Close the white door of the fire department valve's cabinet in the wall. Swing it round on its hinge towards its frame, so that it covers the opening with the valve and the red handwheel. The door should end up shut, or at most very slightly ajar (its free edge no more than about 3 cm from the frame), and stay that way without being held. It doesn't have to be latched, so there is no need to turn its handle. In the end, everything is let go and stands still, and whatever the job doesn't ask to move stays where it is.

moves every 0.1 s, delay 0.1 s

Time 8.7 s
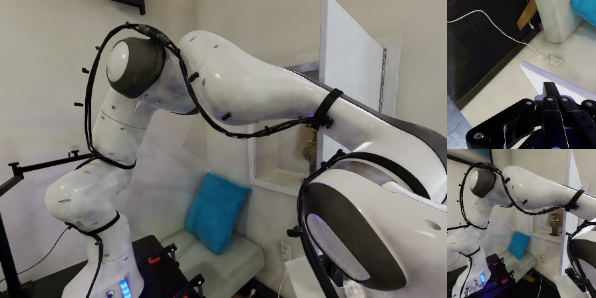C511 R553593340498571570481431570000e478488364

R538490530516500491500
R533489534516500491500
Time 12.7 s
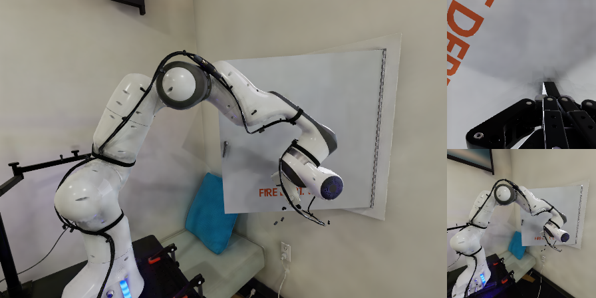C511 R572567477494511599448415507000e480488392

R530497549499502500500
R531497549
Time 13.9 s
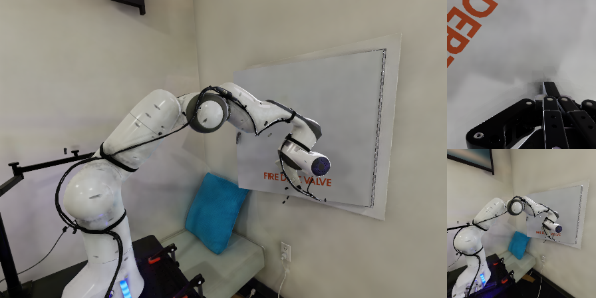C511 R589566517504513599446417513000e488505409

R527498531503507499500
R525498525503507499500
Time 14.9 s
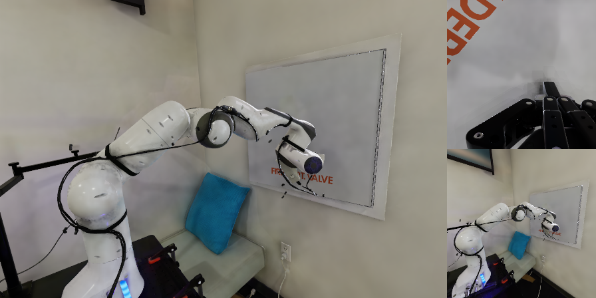C511 R597566529513509599445418515000e491515416

R512497511501504500500
R511498508501503500500
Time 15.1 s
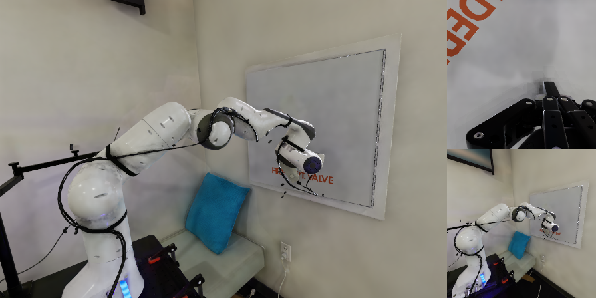C511 R598566530514509599445418515000e491516417

R509498506501503500500
R509497504
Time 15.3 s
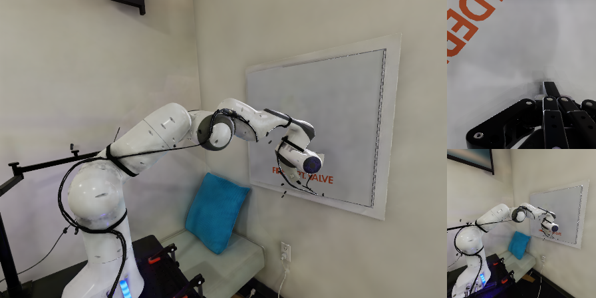C511 R598566531514509599445418515000e491517417

R508497504
R508497504
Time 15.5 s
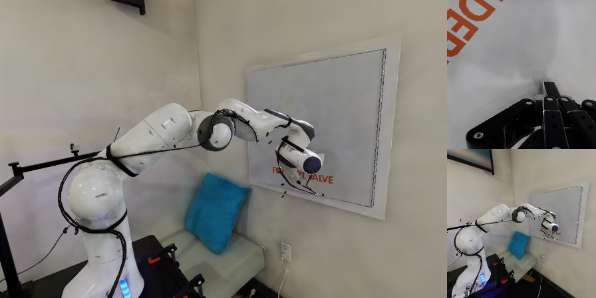C511 R598566531514509599445418515000e491517417

R507498503
R505498502
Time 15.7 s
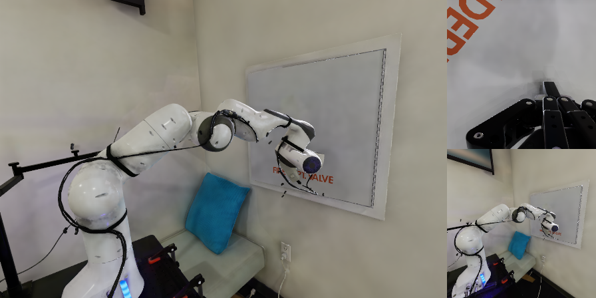C511 R599566532515508598445418516000e491518418

R503499501
hold
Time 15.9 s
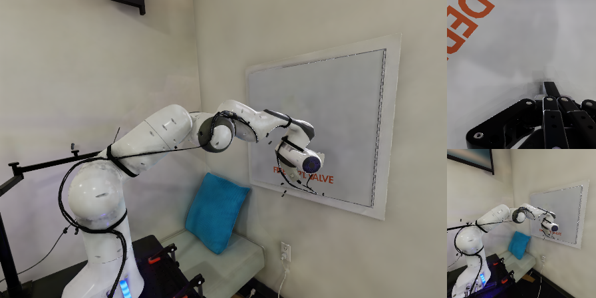C511 R600566532516508598445418516000e491518418

hold
hold
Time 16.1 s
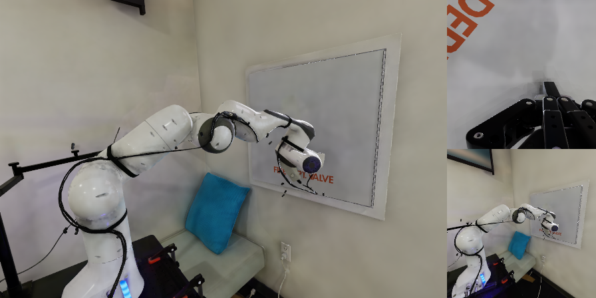C511 R600566532516508598445418516000e491519418

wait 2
R500501501
R501501502
R502501503
R503501504
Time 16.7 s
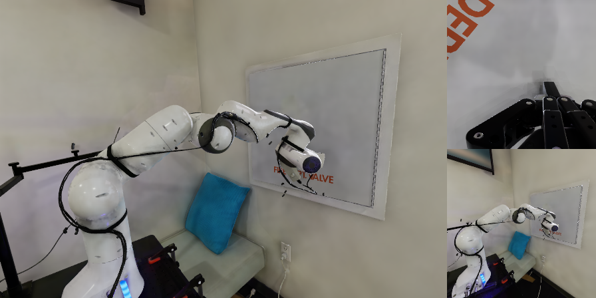C511 R601566532516508598446418515000e491519418

R504501504
R504501505
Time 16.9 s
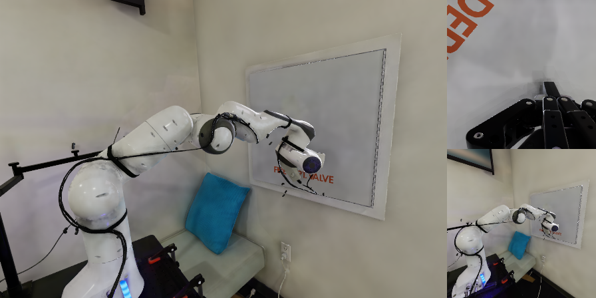C511 R601566533517507598446417515000e491520418

R504501505
R504501505
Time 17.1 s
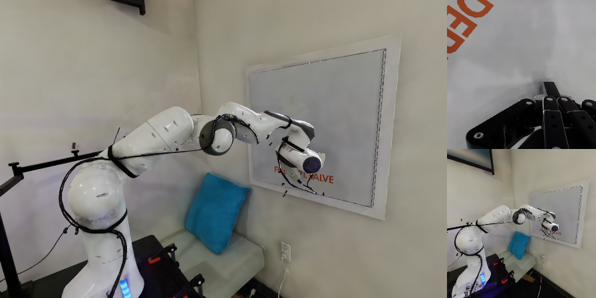C511 R602565533517507598446417515000e491521419

R504501504
R504501504
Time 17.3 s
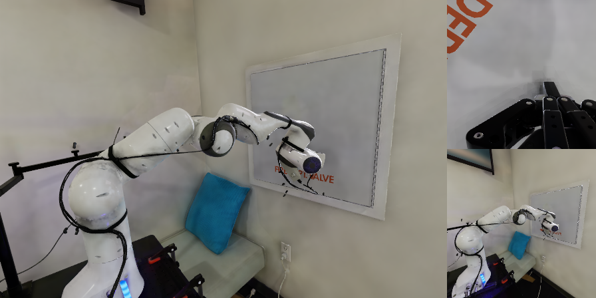C511 R602565534517507598446417515000e492522419

R504502504
R504502504
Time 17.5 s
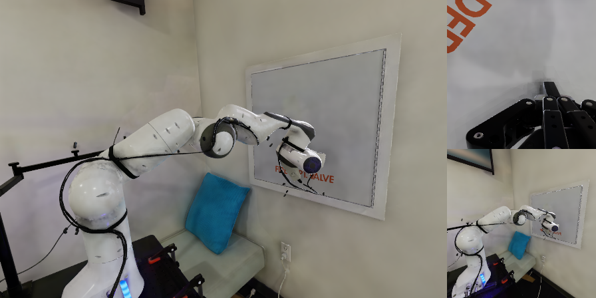C511 R603565534517506598446417515000e492523419

R504503504
R500500500500500500500
